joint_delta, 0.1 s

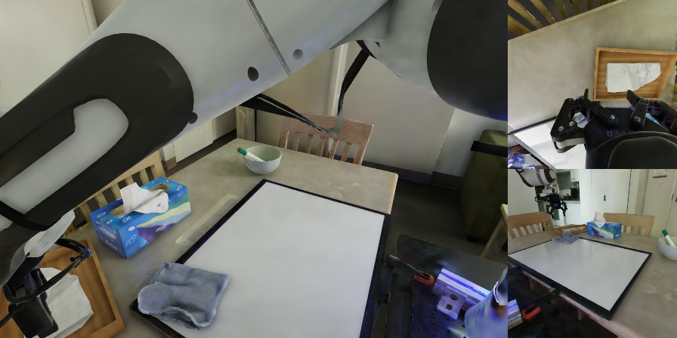R joints 39 48 -10 -74 3 125 138, 662 382 122, 11 -4 -99, 94 -32 11, 88. Camera 248 444 508, 45 -76 -47, -86 -51 0

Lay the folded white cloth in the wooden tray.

R499505499510500495499499
